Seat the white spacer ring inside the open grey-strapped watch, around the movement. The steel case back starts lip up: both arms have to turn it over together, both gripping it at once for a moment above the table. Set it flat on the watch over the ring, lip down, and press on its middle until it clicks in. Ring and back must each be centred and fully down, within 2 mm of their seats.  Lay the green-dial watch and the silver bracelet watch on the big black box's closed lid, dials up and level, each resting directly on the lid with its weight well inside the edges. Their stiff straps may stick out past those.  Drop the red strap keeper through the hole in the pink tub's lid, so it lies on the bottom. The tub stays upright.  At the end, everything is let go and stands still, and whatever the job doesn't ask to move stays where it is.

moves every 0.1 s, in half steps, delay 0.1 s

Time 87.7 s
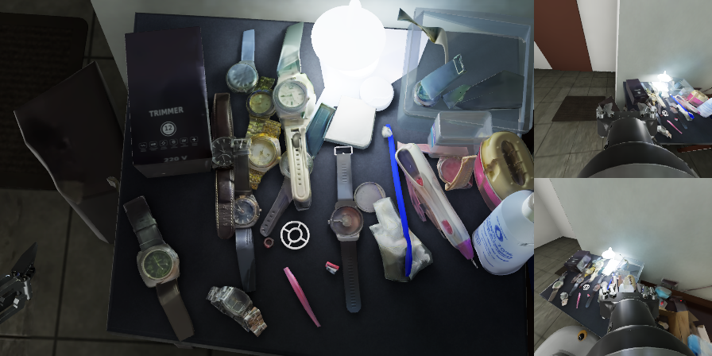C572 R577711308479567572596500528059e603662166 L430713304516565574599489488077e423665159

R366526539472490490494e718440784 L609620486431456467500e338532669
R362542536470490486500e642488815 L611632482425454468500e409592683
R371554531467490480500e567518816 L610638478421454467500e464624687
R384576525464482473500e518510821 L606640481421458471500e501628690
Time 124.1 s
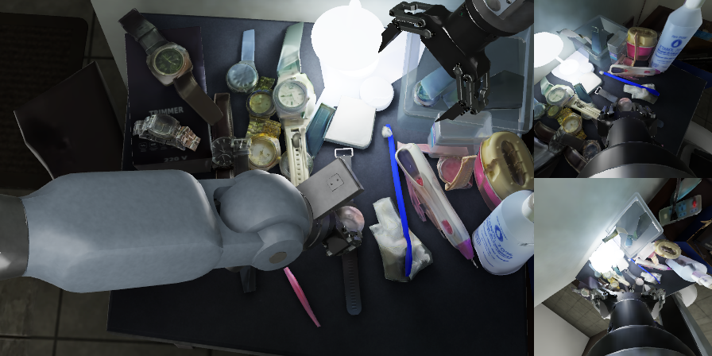C572 R539724351466594494562517424103e612660280 L527773323539589523550500414053e419663290

hold
hold
hold
hold
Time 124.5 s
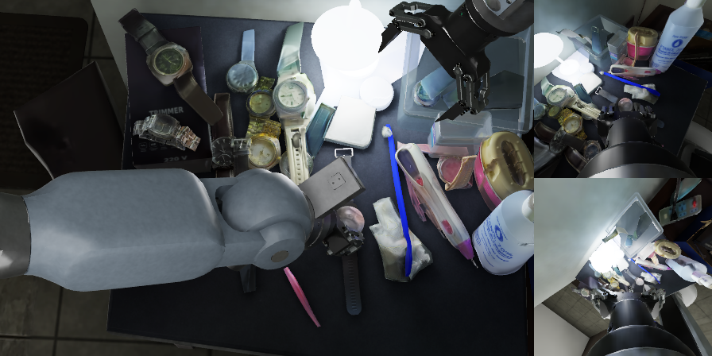C572 R539724351466594494562517424103e612660280 L527773323538589523550500414053e419663290

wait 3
L498482498
L493464497
L493466495
L491480491e493460519
L493494491498500498460e499466520
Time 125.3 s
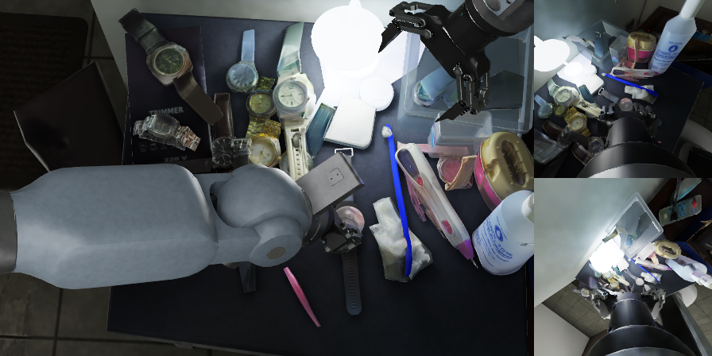C572 R539724351466594494562517424103e612660280 L526768323538590523551500414053e417660290

L496498499500500500460
L501500496500500500460
L501502494500500500478
L503500493500502500492
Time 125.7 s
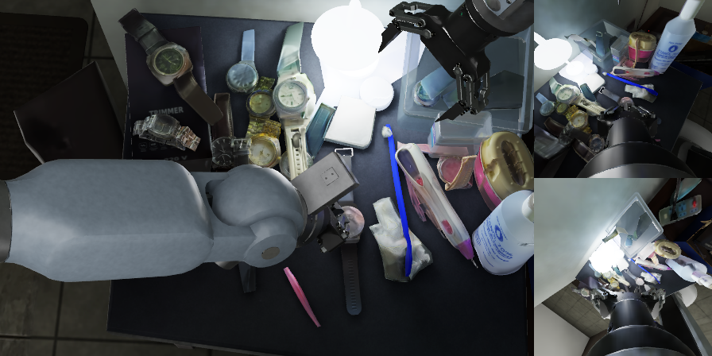C572 R539724351466594494562517424103e612660280 L525768323538590523551500414004e417657293

L503500493
L501500496
hold
hold
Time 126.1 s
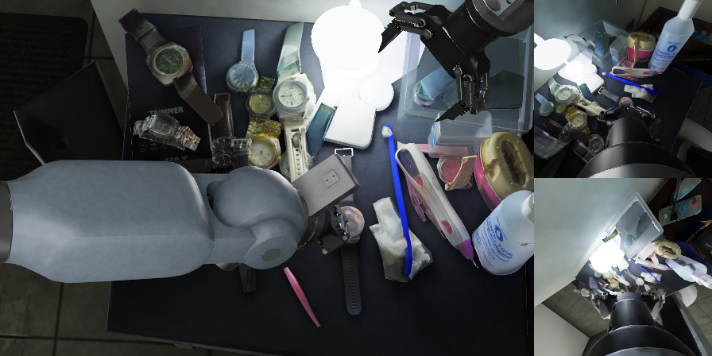C572 R539724351466594494562517424103e612660280 L525768322538590523551500414000e418657293

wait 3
L507516503
L513530504500498498500
L508530503
L499522504e521486517
L501514504e522478523
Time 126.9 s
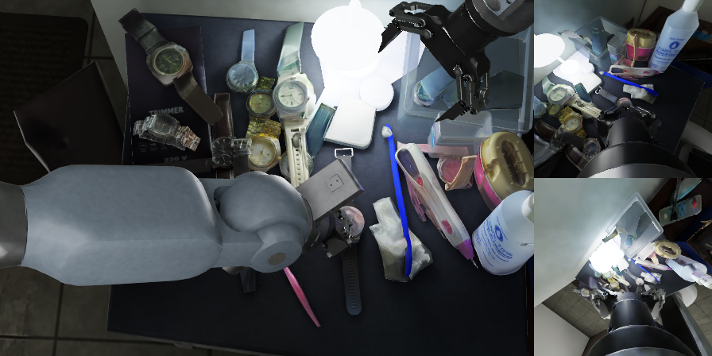C572 R539724351466594494562517424103e612660280 L527772322539589522551499414000e420659293

L497510508
L495512507
L495514505
L494512503e509494509
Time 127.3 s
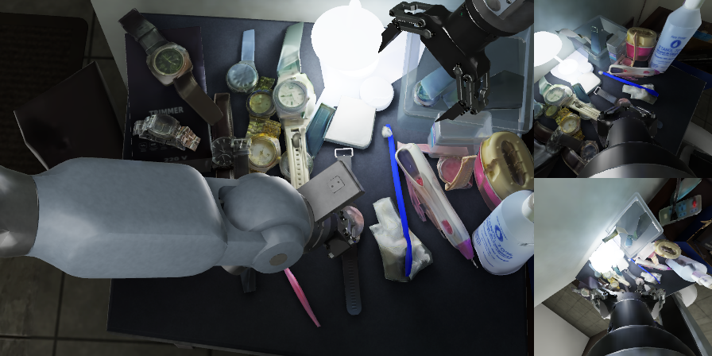C572 R539724351466594494562517424103e612660280 L528774322540589523551499414000e423656296

L492510501e507492509
L494506501
L494506501
L494506501
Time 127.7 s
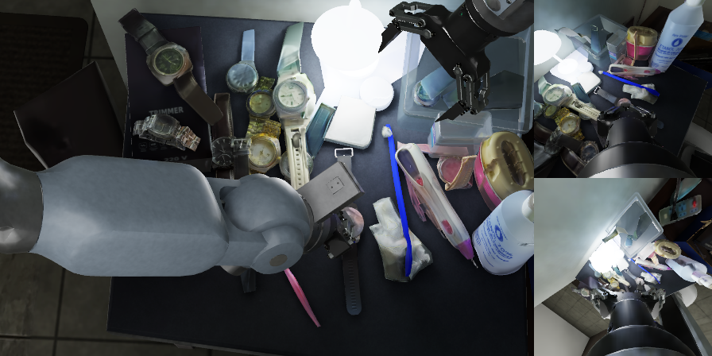C572 R539724351466594494562517424103e612660280 L528774323540589523551499414000e423655296

L494506501
L494504501
L494504501
L494504501
L494504501
L494504501
L494504501
L496504501
L490478497
L483450494
L473428484500500500540
L468418474501502496540
L468430472501502496540
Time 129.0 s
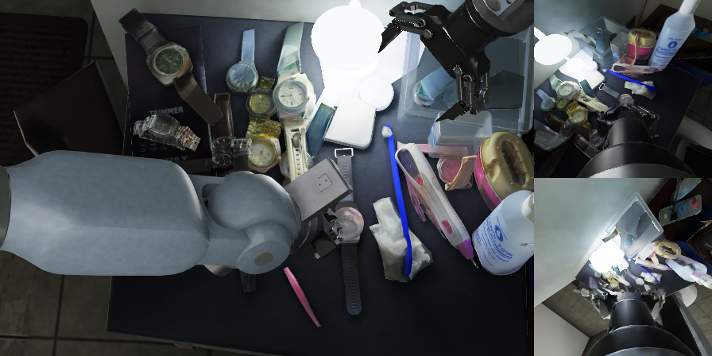C572 R539724351466594494562517424103e612660280 L521766320537590523552500414018e417650296

L474444473502502498540e463448497
L489460479500502498540e485454506
L493472491500502498540
L500484498502500498535
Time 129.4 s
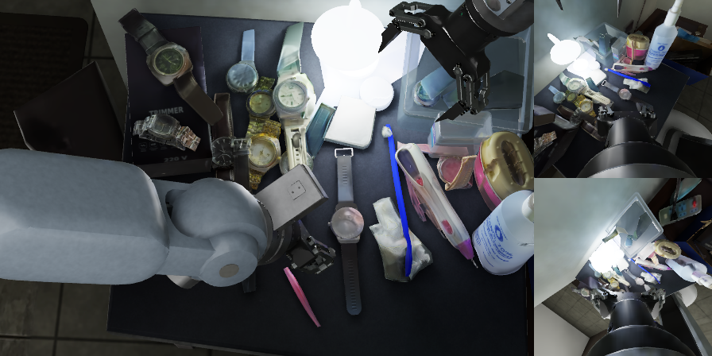C572 R539724351466594494562517424103e612660280 L515758316538590523551500414075e410642295

L504490497502500498522
L508492499500500498510
L506492501
L506492501
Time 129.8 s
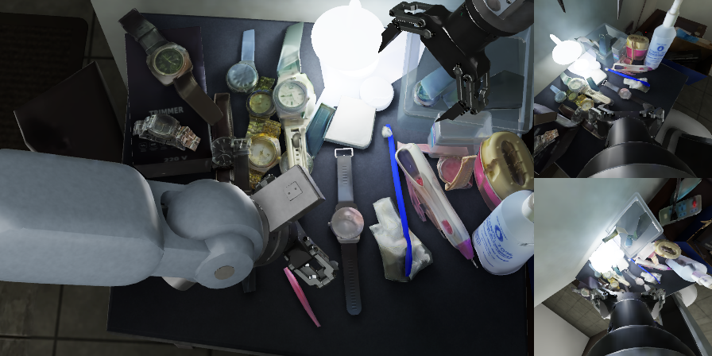C572 R539724351466594494562517424103e612660280 L514757315538590523551500414104e409641295

L507492503
L507492503
L505494503
L504498501
L502498500
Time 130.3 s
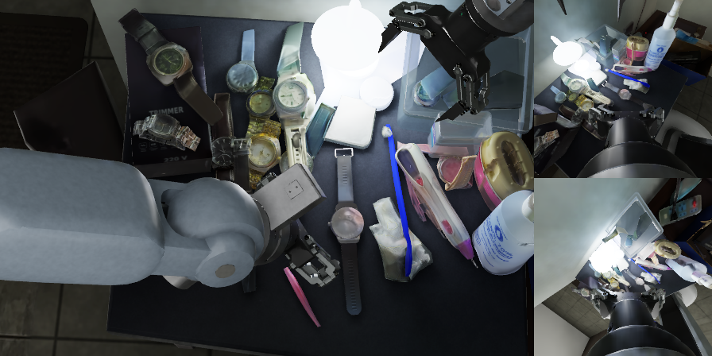C572 R539724351466594494562517424103e612660280 L515756316538590523551500414104e409641295

hold
hold
hold
hold
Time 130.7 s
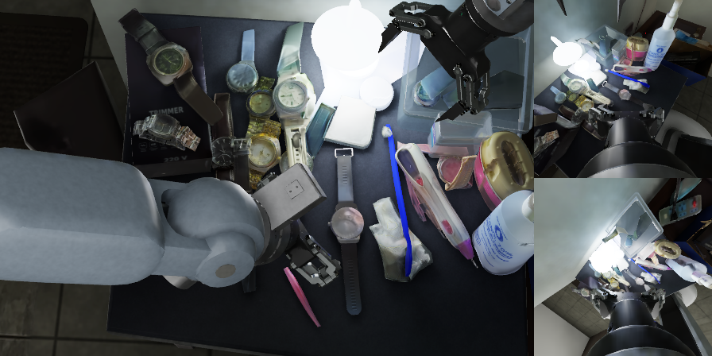C572 R539724351466594494562517424103e612660280 L515756316538590523551500414104e409641295

hold
hold
hold
hold
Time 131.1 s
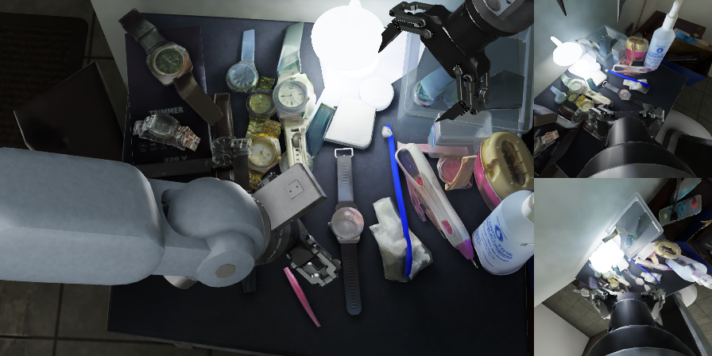C572 R539724351466594494562517424103e612660280 L515756316538590523551500414104e409641295

hold
hold
hold
hold
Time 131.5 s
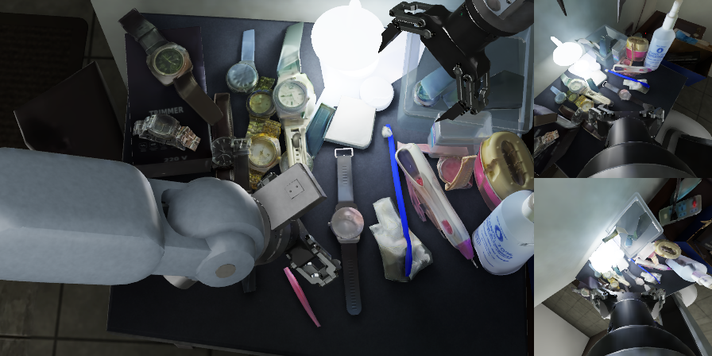C572 R539724351466594494562517424103e612660280 L515756316538590523551500414104e409641295

done
